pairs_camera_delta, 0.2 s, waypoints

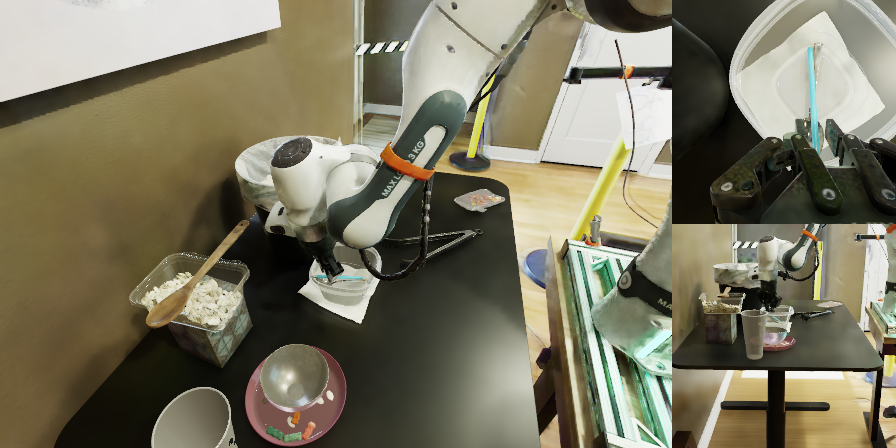R -18 110 774, 14 64 75, 52 60 -61, 28. Camera 642, -4 -80 -60

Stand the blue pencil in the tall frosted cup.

position x=-2 y=+8 z=+0 rotation rx=-1.6 ry=-0.8 rz=+1.1 grip=-1
